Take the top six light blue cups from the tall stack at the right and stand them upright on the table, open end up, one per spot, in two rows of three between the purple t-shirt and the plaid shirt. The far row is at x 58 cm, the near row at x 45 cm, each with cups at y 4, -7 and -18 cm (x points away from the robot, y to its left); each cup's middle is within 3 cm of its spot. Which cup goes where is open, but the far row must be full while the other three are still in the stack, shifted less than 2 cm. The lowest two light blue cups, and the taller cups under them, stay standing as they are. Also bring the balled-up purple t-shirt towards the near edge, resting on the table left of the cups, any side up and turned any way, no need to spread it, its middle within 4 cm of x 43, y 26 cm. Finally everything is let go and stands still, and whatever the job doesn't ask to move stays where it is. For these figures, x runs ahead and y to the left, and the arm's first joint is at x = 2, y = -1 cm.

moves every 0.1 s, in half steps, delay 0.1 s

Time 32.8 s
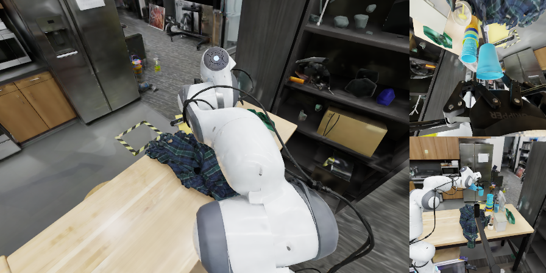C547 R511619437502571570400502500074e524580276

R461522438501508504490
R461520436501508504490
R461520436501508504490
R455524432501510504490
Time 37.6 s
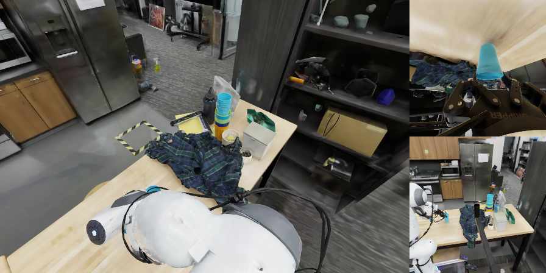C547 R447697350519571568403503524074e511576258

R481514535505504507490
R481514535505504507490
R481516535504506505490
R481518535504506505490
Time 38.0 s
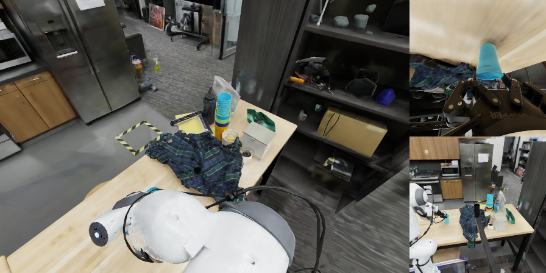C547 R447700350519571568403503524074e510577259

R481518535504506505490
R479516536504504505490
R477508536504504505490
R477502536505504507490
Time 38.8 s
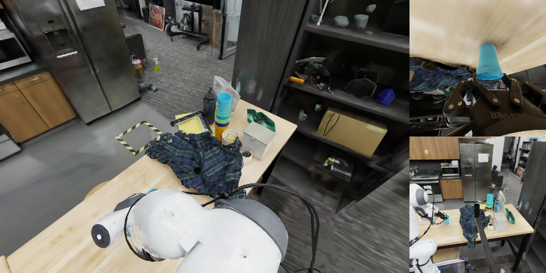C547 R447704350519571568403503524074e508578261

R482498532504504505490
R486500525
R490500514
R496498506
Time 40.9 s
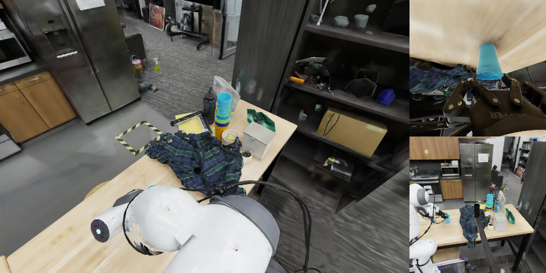C547 R445704354518571568403500526074e506579263

hold
R500498500500500500515
R500500500500500500515
R500500500500500500515
R500500500500500500507
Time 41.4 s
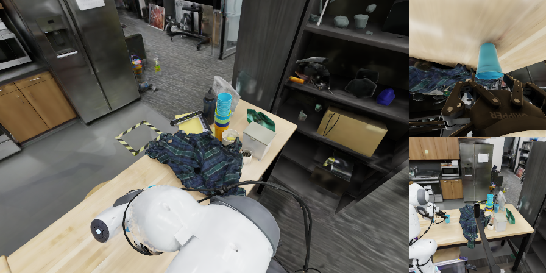C547 R445703354518571569403500526085e506579263

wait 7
R500480500
R500458500
R504416505
R512382508
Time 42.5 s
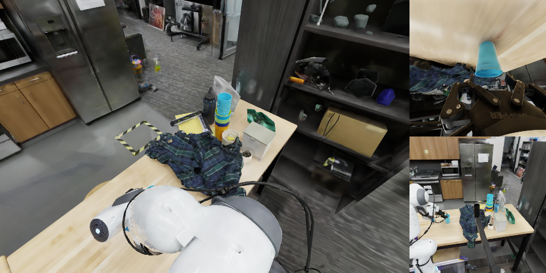C547 R444701354517570569403499526088e508578262

R533364526
R552358542498498494500
R575376562496494495500
R588396576495490493500
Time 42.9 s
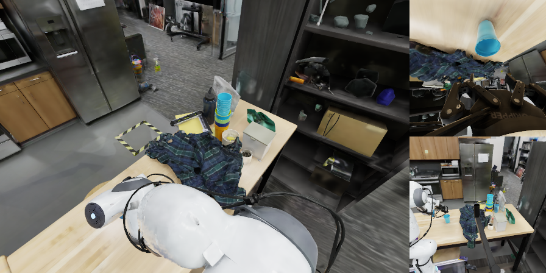C547 R447681360516570570403497525088e516574256

R592412585494486496500
R590420590495482498500
R586422592495480498500
R582422593495480498500
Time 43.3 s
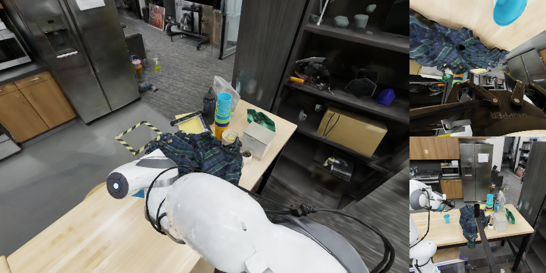C547 R461666374513569571402499519088e525572252

R577418597495480498500
R575414602497480497500
R573414607497480499500
R571414610499480498500
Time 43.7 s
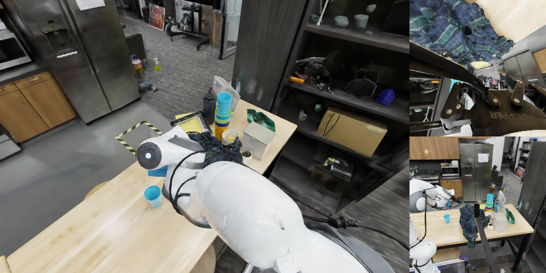C547 R474654387506570571400499510088e530571251

R564428602499482496500
R555442595499484496500
R545456590499486496500
R526474574499490496500
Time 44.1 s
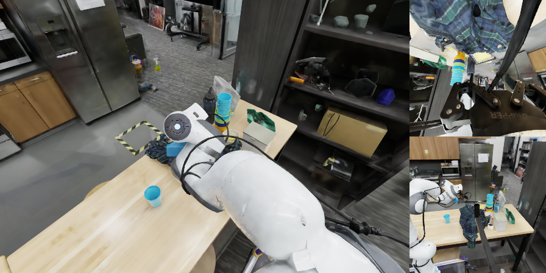C547 R486642399500571571400498502088e532571252

R527482577500492496500
R531488582500494496500
R542486593499494496500
R533490582
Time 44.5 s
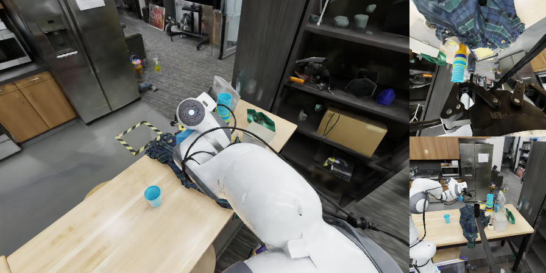C547 R493638407498571571400498499088e531572255

R535494587
R536500589
R543504597
R534506585
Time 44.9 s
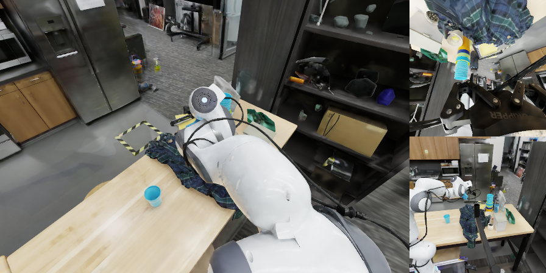C547 R500636416498571570400498499088e529573260

R535508587
R534510590
R541510598
R530510585
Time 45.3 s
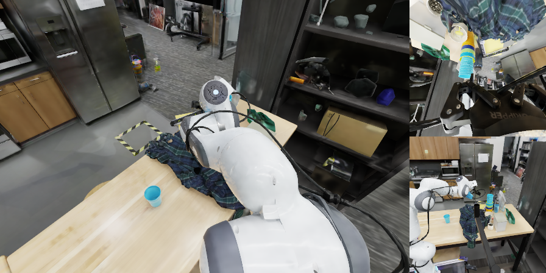C547 R509636425498571570400498499088e527576267

R531512587
R529512589
R536512595
R527514582
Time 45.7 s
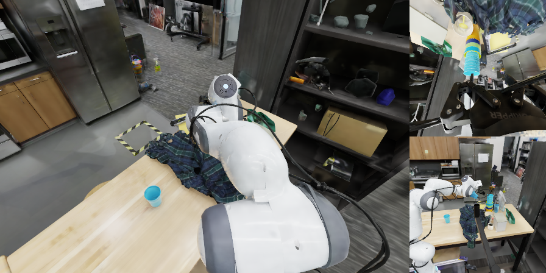C547 R517636434499570571400499499088e526579275

R527516584
R521516580
R521516578497494499500
R517516573497494499500
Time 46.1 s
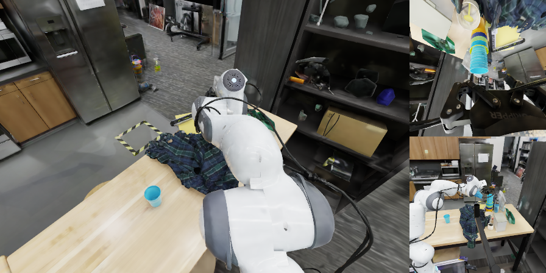C547 R524636443500570572400500500088e526584282

R509516563497494499500
R502516555496494500500
R497516548496494500500
R493516543496494500500
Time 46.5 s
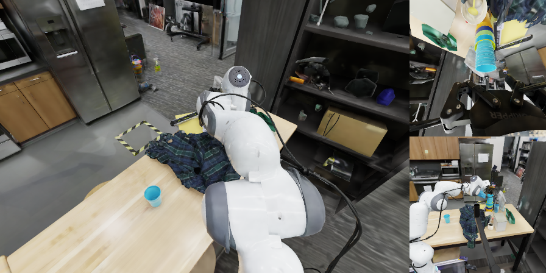C547 R529636449500570572400500500088e527588288

R491516540496494500500
R491516538496494501500
R490516536496494501500
R491516533496494501500
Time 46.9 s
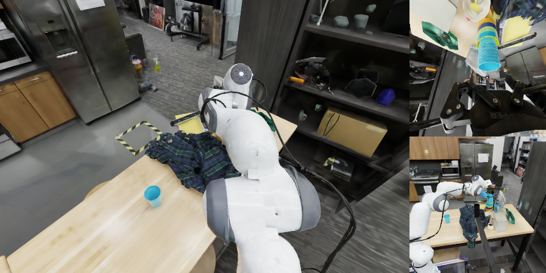C547 R532636453501570572400500501088e528590291

R488518530496492500500
R484518525496492500500
R480518520496492500500
R477516517496494501500
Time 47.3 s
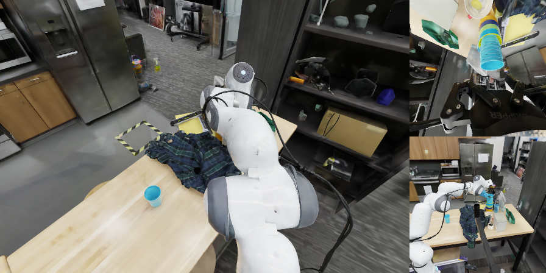C547 R533636455501570572400500501088e528592293

R476516515496494501500
R476516515496494501500
R480514514498494501500
R487510511
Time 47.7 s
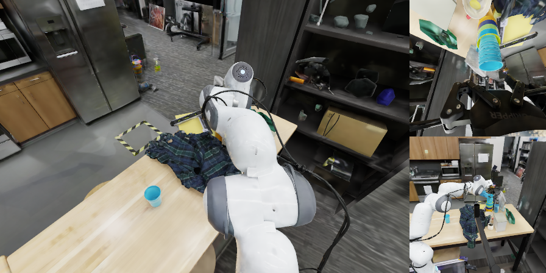C547 R531637456499571571400500499088e528593294

R494504507
hold
R499496498
R501496497
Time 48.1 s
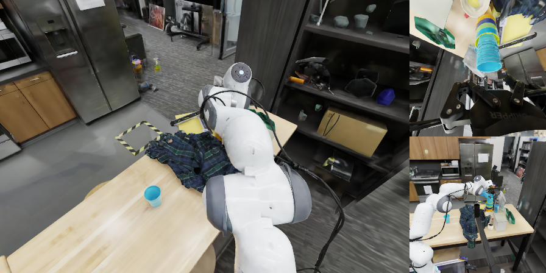C547 R530638457498571571400500497088e528595295

R502498495
R502500495
R502500495
R502500495
R502500495
R502500495
R502500495
R500500496
R500502496
R500502496
R500502496
R500502496
R499500496
R499500496
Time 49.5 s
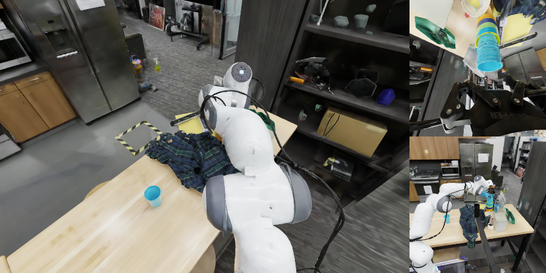C547 R530638457498571571400500497088e528595295

R499498496
hold
hold
hold
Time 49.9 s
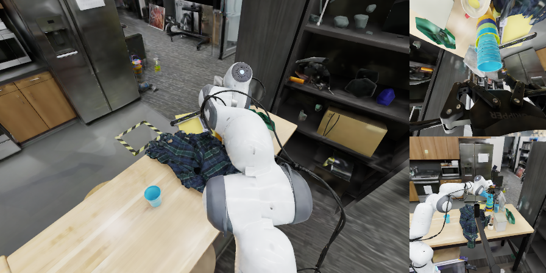C547 R531638457498571571400500498088e528594295

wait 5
R500510504
R498520505
R498518505
R499522509
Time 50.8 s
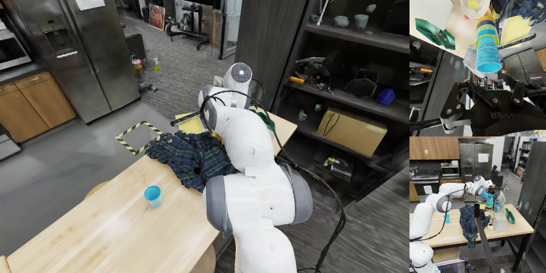C547 R530639456498571570400500497088e528594295

R498520511
R499522513
R497518516
R496518517
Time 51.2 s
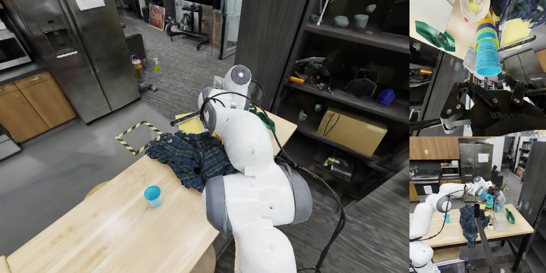C547 R530642456498572569400500497088e528594295

R496520518
R496520518
R496516518
R498512518
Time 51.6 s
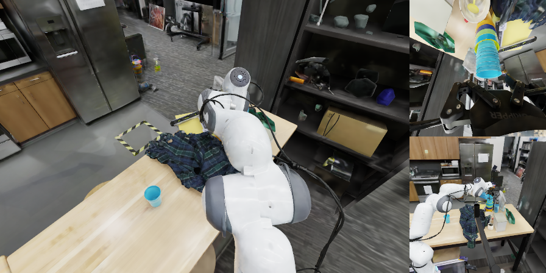C547 R530644456498572569400500498088e528595295

R497506516
R497504516
R497504516
R497504516
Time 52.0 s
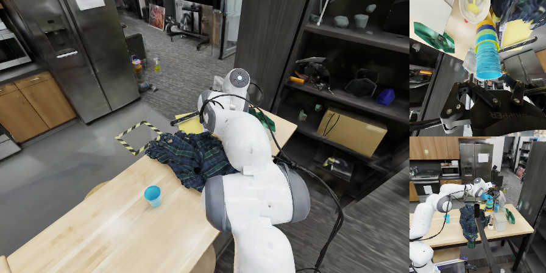C547 R530645456498572569400500498088e527595296

R497504514
R499502513
R500500511
R501496508
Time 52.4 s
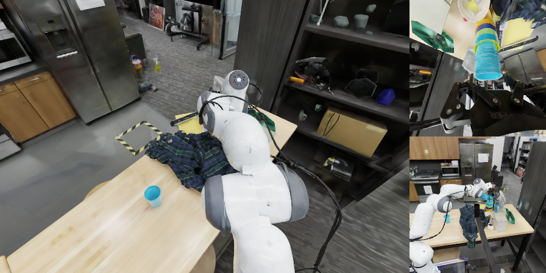C547 R529646457498571570400500498088e527596296

R502494506
R504496505
R503498503
hold
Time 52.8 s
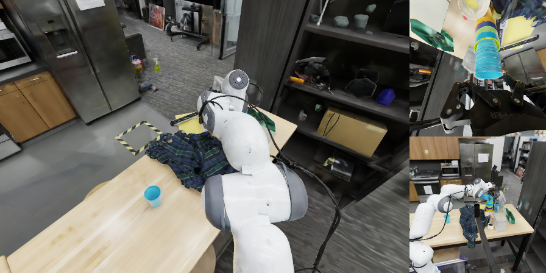C547 R529645458498570571400500498088e527596297

hold
hold
hold
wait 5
R501500497497500499472
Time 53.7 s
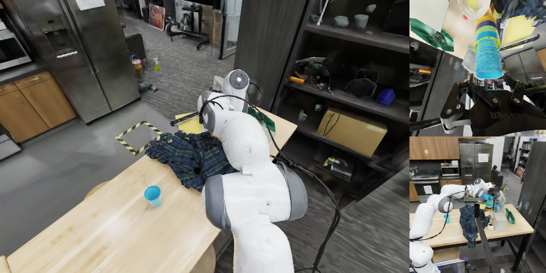C547 R529645459498570571400500498088e527597297

R501500497497500499472
R501498497499500498474
R502498499500500500484
R502500499500500500486
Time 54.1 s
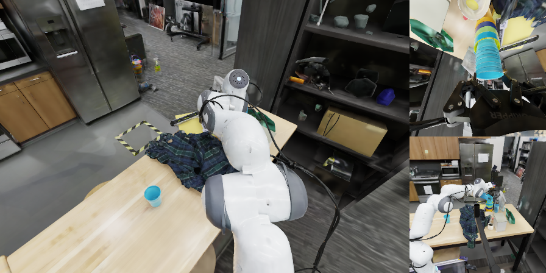C547 R529645458498571570400500497074e527597297

R502500499500500500486
R500500500500500500486
R499500498
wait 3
R499490498
R499482498
R499456498
R501436497
R503402497
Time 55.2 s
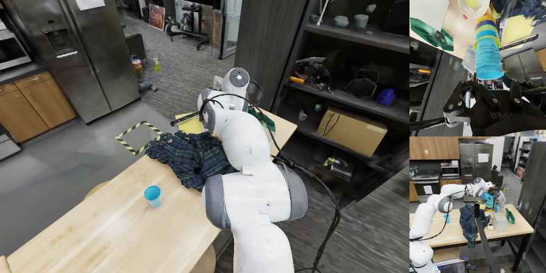C547 R529643459498571571400499497074e528597297

R505378496
R505374496
R505378496
R506420498
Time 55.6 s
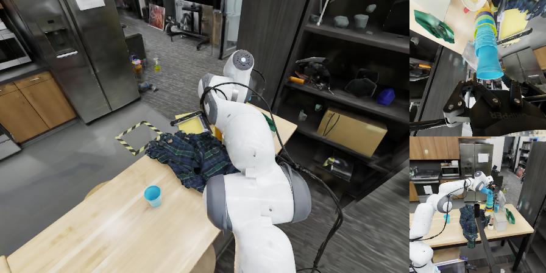C547 R529626458496571571400499495074e528595296

R507460502499506498490
R508490503499506498490
R508504505499508498490
R508506505499508498490
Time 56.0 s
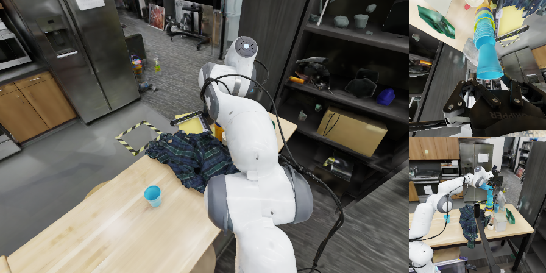C547 R528618458496571571400499494074e529595296

R507504506499508498490
R504502505
R501500504
hold
